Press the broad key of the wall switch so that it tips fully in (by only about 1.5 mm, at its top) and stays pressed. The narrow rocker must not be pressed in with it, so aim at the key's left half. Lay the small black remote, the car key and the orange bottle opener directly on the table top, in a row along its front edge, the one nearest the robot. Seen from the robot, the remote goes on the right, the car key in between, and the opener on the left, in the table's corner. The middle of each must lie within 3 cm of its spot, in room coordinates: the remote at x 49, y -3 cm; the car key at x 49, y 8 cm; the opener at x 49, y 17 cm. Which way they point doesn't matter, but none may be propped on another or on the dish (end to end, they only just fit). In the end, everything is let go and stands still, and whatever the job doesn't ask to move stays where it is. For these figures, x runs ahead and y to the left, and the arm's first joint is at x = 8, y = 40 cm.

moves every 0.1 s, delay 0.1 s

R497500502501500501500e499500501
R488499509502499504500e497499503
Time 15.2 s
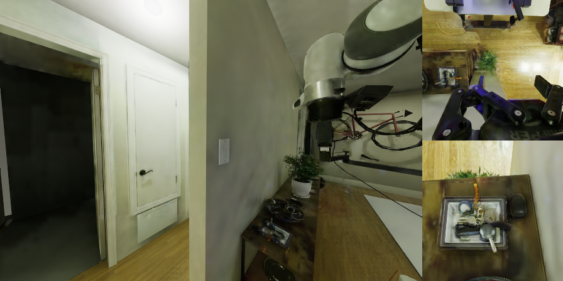C504 R580521336501600492431495428088e665456259

R474497519505497508500e493497506
R459495530507495513500e489495510
R446491539510493517500e484494514
R436486547512492520500e480493518
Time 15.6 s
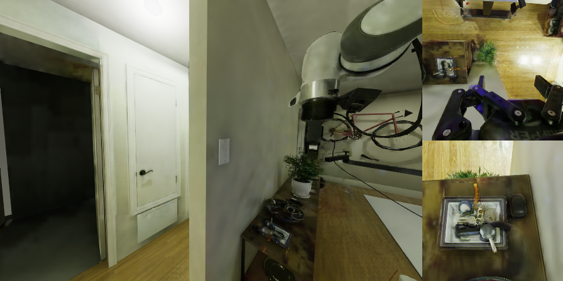C504 R573520342493600498432493427088e664455260

R431480554514491521500e477492521
R430475559516491522500e474492523
R432471561518492522500e473493524
R437468562519493521500e473494524
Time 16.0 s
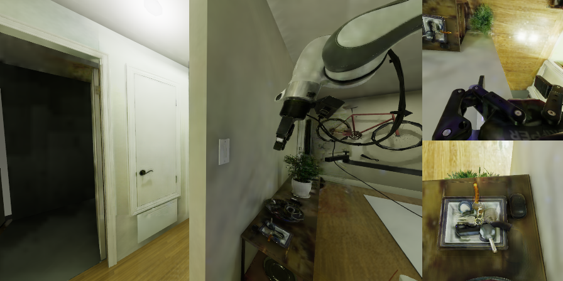C504 R551514360467593515441492420088e658453266

R445467559519495519500e474495523
R454467555517496517500e476496521
R463470548516497514500e478497519
R472474540513498511500e482498516
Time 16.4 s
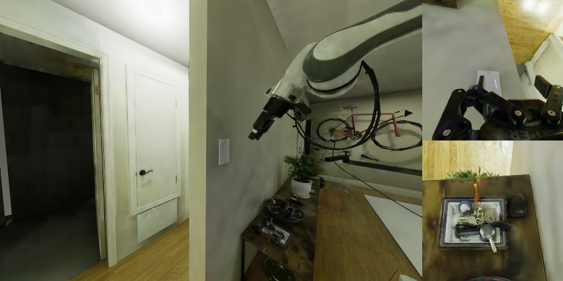C504 R538506374452583528444496417088e653452271

R481481530510498507500e486499512
R489487519506499504500e490499508
R494491512503499502500
R496493508
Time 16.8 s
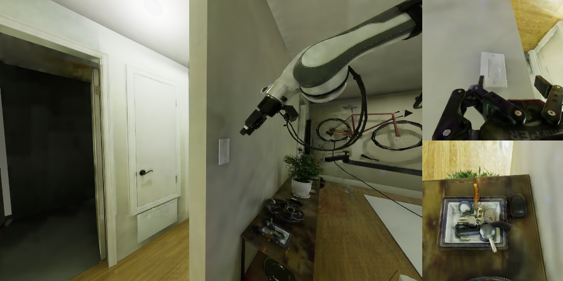C504 R533502381446577535445499417088e650452274

R497494507
R498495506
R498495506
R498496506
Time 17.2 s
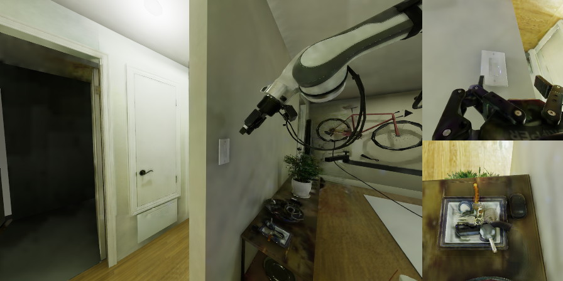C504 R533502382445576535445499416088e649452274

R498497504
R498499502
hold
hold
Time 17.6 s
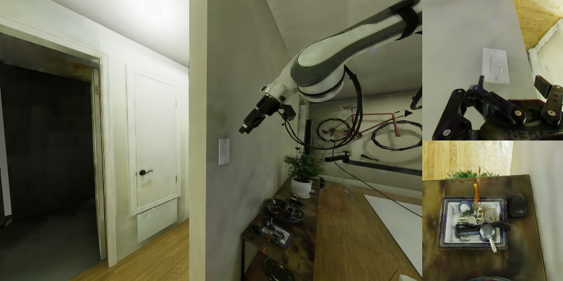C504 R532501383445576536446500416088e649452274

hold
hold
hold
R496509503500500500460
R491517508500500500460
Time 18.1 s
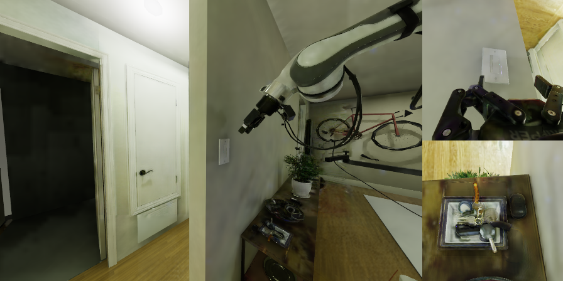C504 R532501383445576536446500416087e648452275

R486526511500500500460
R484531514500500500460
R482532514500500500460
R481530514500499500460
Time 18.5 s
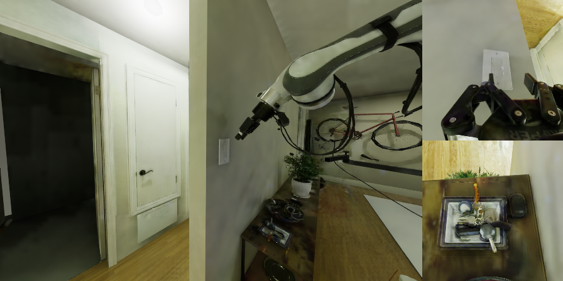C504 R529507387445575536445500416053e644452278

R481524513500499500460
R480519513500499500461
R480513513500499500470
R479510512500499500479
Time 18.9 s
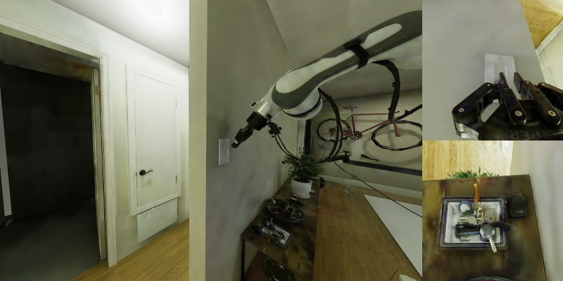C504 R525515391445576536445500416017e639452284

R481506510500499500488
R484503508
R486500506
R488499504
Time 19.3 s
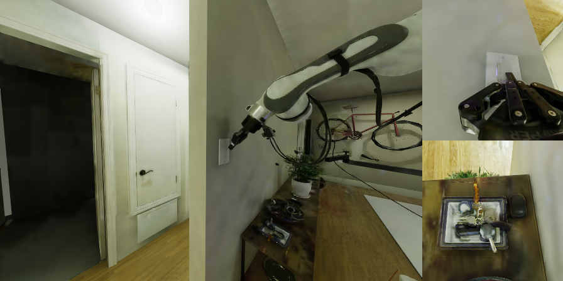C504 R521518395446576536445500416000e635453288

R490498503
R490499502
R491499501
R491500501
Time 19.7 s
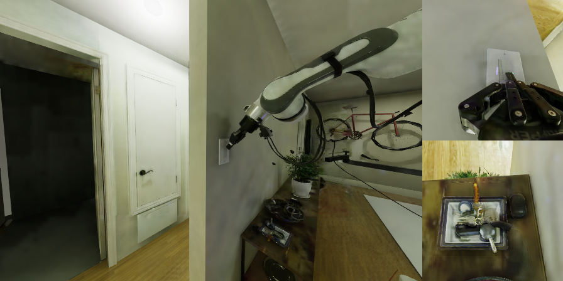C504 R519518397445576536445500416000e633454289

R492500500
R493500500
R498500494
R504500488
R512501481
R519503475
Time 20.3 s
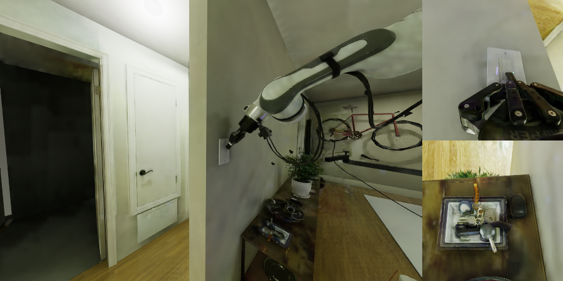C504 R519518397445576536445500416000e633454289

R519502475
R520504473500500500540
R520505474500500501540
R519507475500500501540
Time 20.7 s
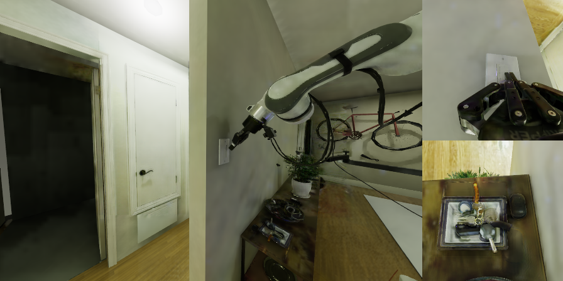C504 R523518394445576536445500416008e636453286

R517507477500499500540
R514507479500499500540
R512507482500499500540
R511507483500499500540
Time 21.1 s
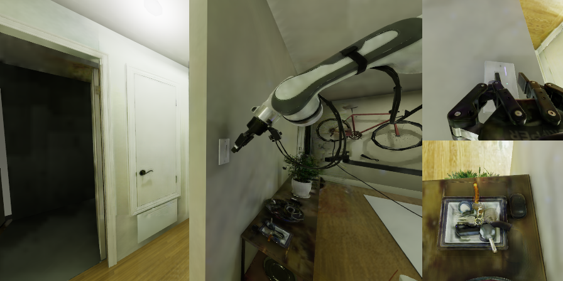C504 R526521390445576536445500416046e639452283

R510507484500499500540
R510507484500499501533
R509505485500499501525
R507504486501500500517
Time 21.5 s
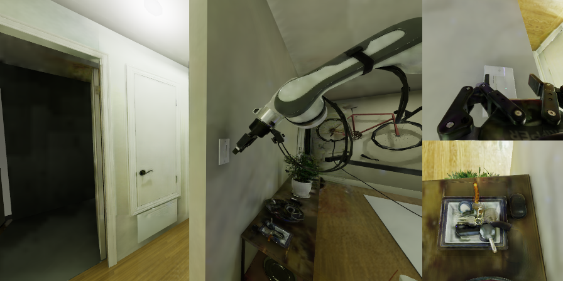C504 R528522388445576535446500416076e640452282

R506502488501500500508
R505501489
R505500490
R504500490
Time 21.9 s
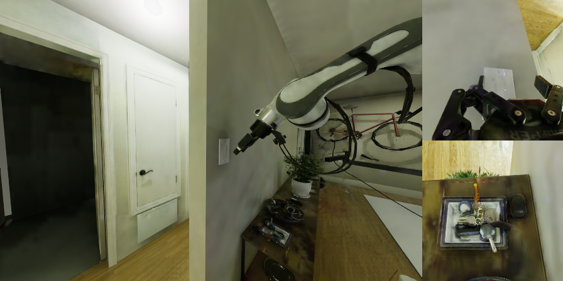C504 R528523387445575536446500416088e641452281

R504500491
R504500494
R504500498
R503500501
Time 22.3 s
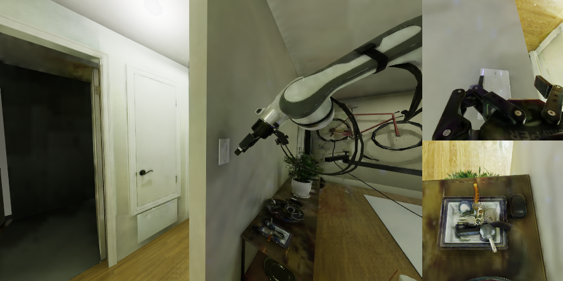C504 R529523385445575536446500416088e642452280

R501500502
R499501502
R498501502
R498501501
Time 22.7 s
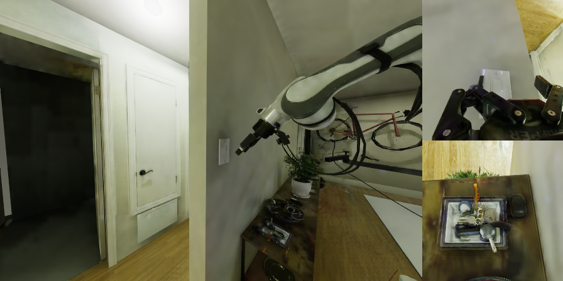C504 R530523385445575536446500416088e643452280

R498501502
R498501502
R498501502
R498501502
R498500502
R499500502
R499499502
R499499502
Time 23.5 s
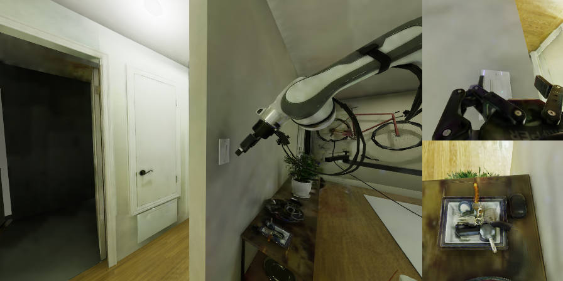C504 R530523385445576536446500416088e643452280

R499498501
R503511507499500499500
R508525513498500498500
R508525512
R510531514498500498500
R510534514
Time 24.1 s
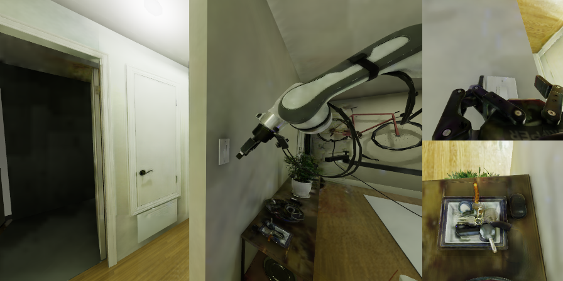C504 R532530389448578535444500417088e640452283

R512538515498499498500
R510530511
R511532511499499498500
R511533512498500499500
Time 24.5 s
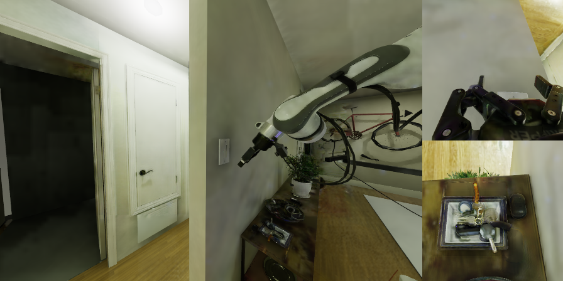C504 R535539393450579534444500417088e637453287

R513538514498500499500
R510530511
R511531512499499499500
R511533513499499498500
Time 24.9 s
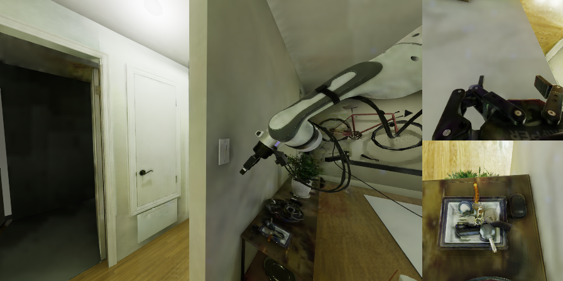C504 R539549398452581533443500418088e633454291

R513537516498500498500
R509528514
R509530516499500499500
R510532518499500499500
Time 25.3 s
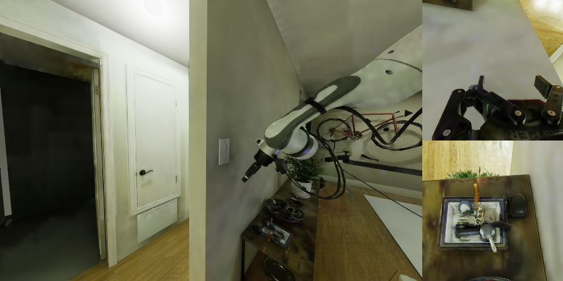C504 R543559401455583532442500418088e629456296

R513537521498500498500
R511529517
R511530518
R510532519499500499500
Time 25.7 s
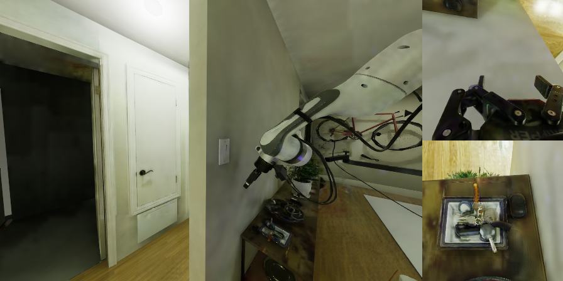C504 R547569406458585531442500419088e625459301

R512536520498500499500
R508528516
R508530517499500499500
R508532517499500500500
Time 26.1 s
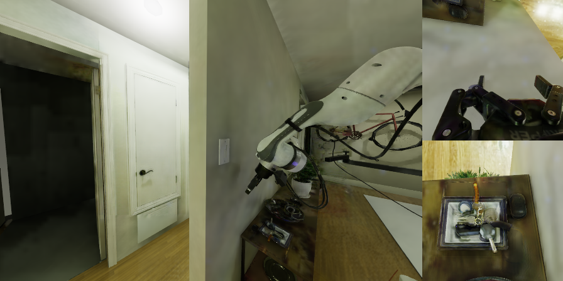C504 R551579411460587529441500419088e621462307

R509537519498500500500
R507529515
R507531517498500500500
R507532517498500500500
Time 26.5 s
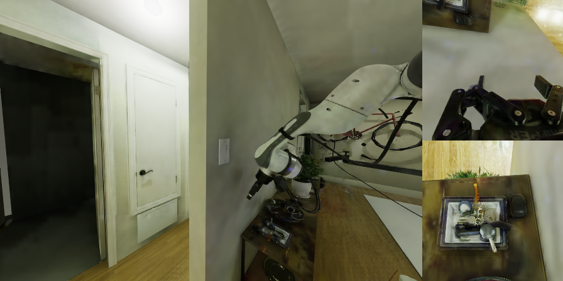C504 R555589415463589528440500420088e617467314

R508537519498501500500
R506529515
R507531516499500500500
R507532518499500500500
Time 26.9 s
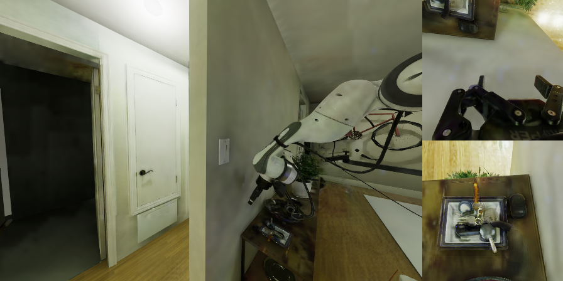C504 R559599419466590526439500420088e614472320

R508536520498501500500
R506529516
R506531517499500501500
R507533518498500500500
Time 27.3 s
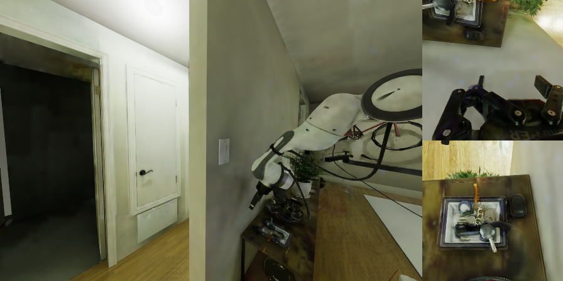C504 R562609424469592525438501421088e612478326

R508537520
R505529516
R507531517498500500500
R507533518
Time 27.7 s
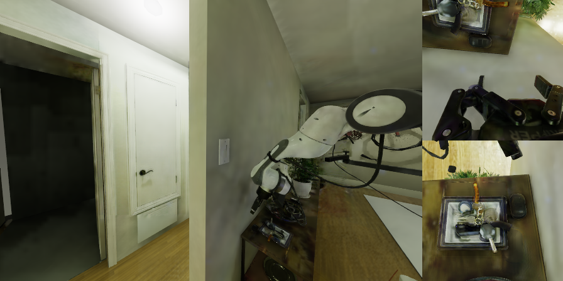C504 R566619429471593524438501422088e611486332

R508537520498500500500
R507530516
R508532517497500500500
R509534518497500500500
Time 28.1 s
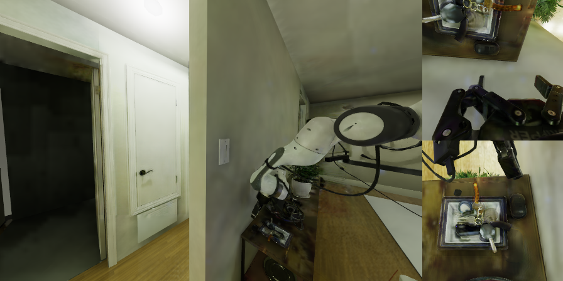C504 R569629433473593524437502423088e609494337

R510535520497500499500
R508527516497500500500
R507525514497501500500
R505522513497501501500
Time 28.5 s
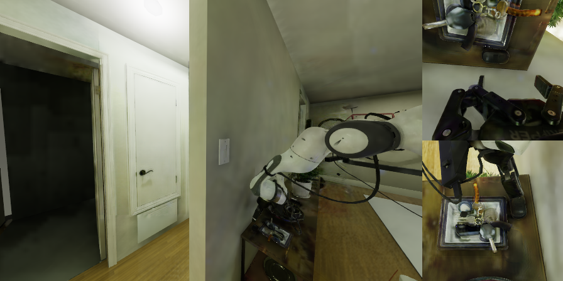C504 R573640438476594522437503422088e609503342

R504520512497501501500
R504518510497501501500
R503514508497501501500
R503511507497501501500
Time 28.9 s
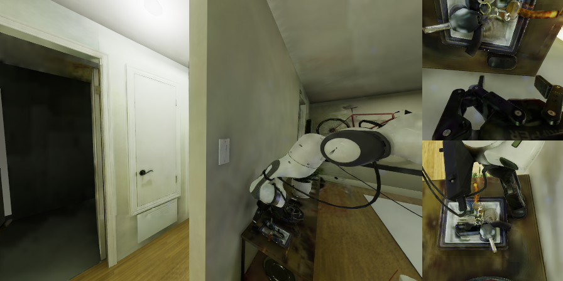C504 R575645440477595522437503422088e608508344

R502509506497501502500
R502508506497502502500
R502508505497502502500
R503509505497501501500
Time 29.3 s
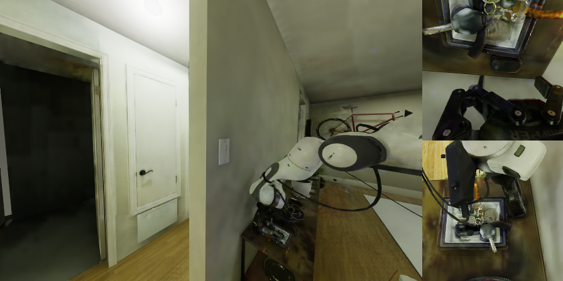C504 R575648442478595522437503422088e608511345

R502508504497501501500
R502505503497501502500
R501502501497501502500
R500500500497501502500
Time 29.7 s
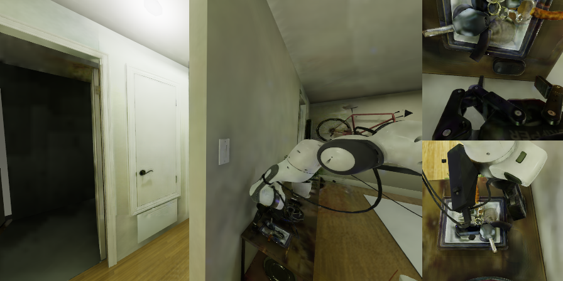C504 R576650443479595521437503422088e608513345

R500499500497501502500
R500499500497501502500
R501499500498501502500
hold
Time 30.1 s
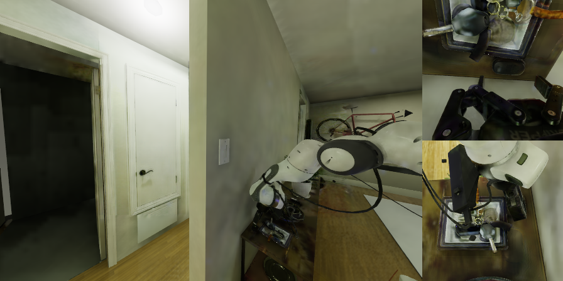C504 R576650443478595520437501423088e609514346

hold
R497500498
R496500498
R497500499
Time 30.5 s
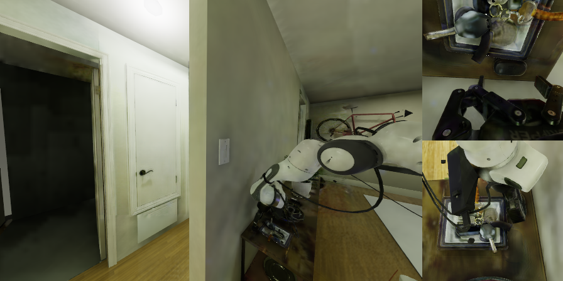C504 R577650443477596519436500423088e609514346

hold
hold
hold
hold
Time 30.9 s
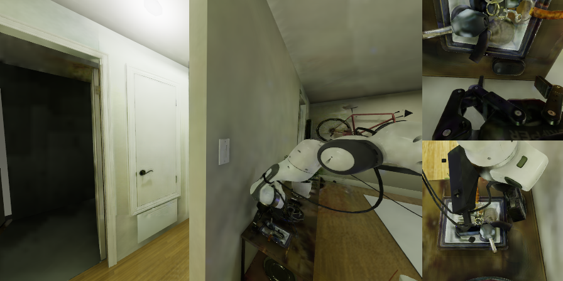C504 R576650443477595519436500423088e609514346

hold
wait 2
R494506501499506498500
R488513502498512497500
R488520503498510497500
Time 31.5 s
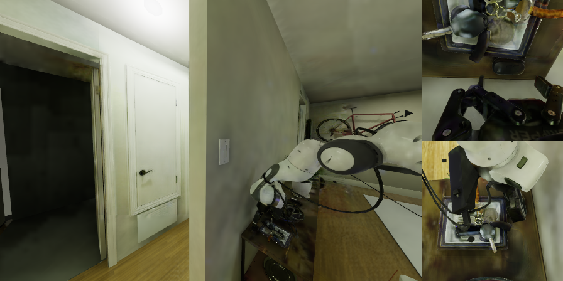C504 R575650443477595519434499425088e609514346

R491526504499506497500
R497527505500503497500
R502525506500502497500
R504520506501501497500
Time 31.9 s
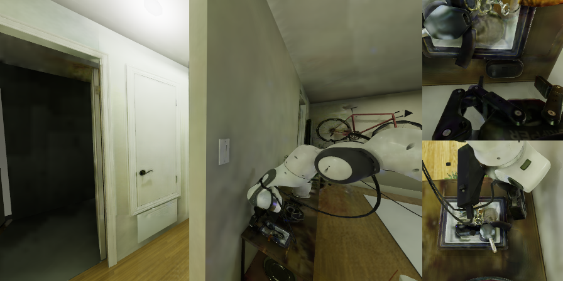C504 R572656443479596519429498430088e606520346

R503516505
R502512504
R503509504
R503507504
